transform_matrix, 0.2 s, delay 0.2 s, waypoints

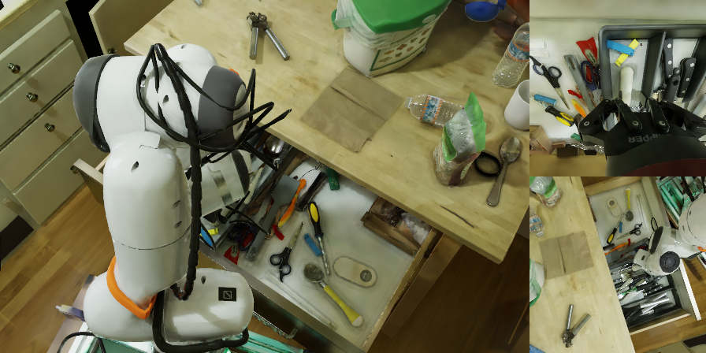R 370 86 -133, 10 -3 -100, 28 96 0, 44. Camera -185 -219 1032, 48 17 -86, 33 -94 0
matrix: -0.956 0.278 0.096 0.370 0.277 0.961 -0.025 0.086 -0.099 0.003 -0.995 -0.133; gripper: 0.044

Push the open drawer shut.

matrix: -0.962 0.256 0.096 0.342 0.254 0.967 -0.029 0.123 -0.100 -0.004 -0.995 -0.008; gripper: 0.029
